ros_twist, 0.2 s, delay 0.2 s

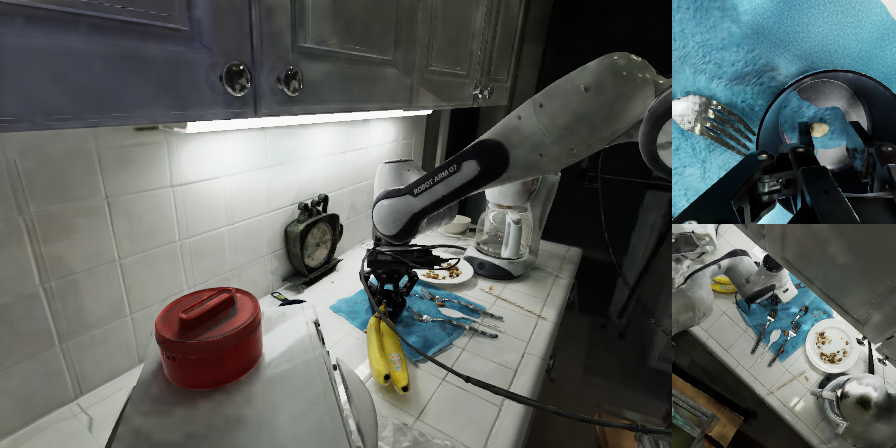R 608 -201 30, -1 0 -100, 90 44 -1, 25. Camera 395 525 506, 41 -85 -34, -90 -44 2

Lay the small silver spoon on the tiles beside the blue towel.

twist: {linear: {x: 0.000, y: 0.000, z: 0.000}, angular: {x: 0.00, y: 0.00, z: 0.00}}
gripper: {position: 0.025}
